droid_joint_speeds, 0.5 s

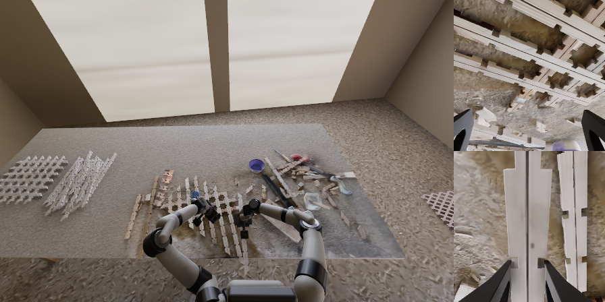R joints -66 20 -80 -83 -35 -33 -65, 400 14 91, -1 -1 -100, -4 100 -1, 25. L joints 42 146 52 -118 -78 -30 16, 457 187 142, 24 -30 -92, 77 63 0, 87. Camera -64 74 1239, 69 2 -72, 0 -100 -3

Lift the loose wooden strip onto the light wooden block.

[0.00, 0.02, -0.02, -0.04, 0.04, 0.14, -0.02, 1.00, 0.00, 0.00, 0.00, 0.00, 0.00, 0.00, 0.00, 0.03]
